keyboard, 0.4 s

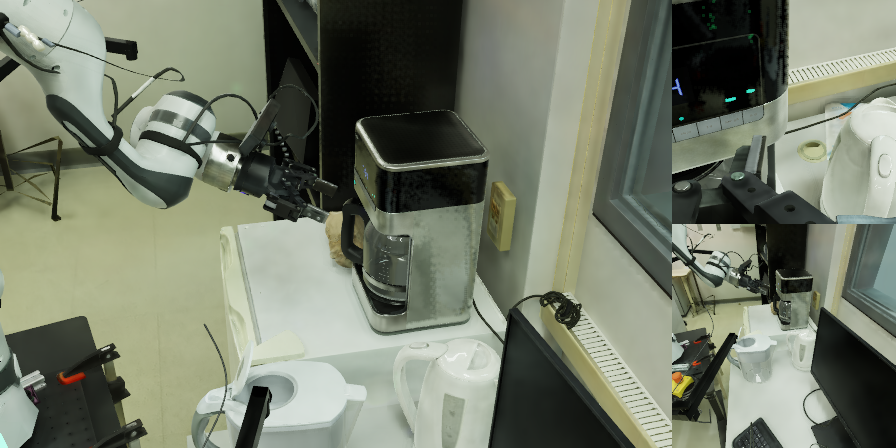R -8 707 1185, 93 35 -14, -15 0 -99, 84. Camera 1005, 0 53 85, 100 0 0

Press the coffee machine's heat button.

esc
